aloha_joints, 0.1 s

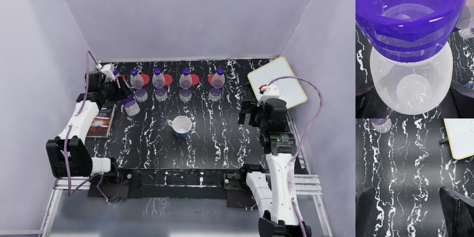R joints 1 37 51 -45 -1 1, 226 -298 248, 86 2 -51, 2 -100 0, 91. L joints 6 73 55 -20 21 -12, 354 270 185, 77 -29 -57, -7 -92 38, 58. Camera -214 -38 958, 49 5 -87, 6 -100 -3
[0.097, 1.279, 0.959, -0.355, 0.363, -0.214, 0.64, 0.019, 0.652, 0.884, -0.780, -0.017, 0.026, 1.00]

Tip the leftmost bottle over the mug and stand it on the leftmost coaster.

[0.146, 1.370, 1.022, -0.252, 0.390, -0.119, 0.20, 0.019, 0.652, 0.884, -0.780, -0.017, 0.026, 1.00]
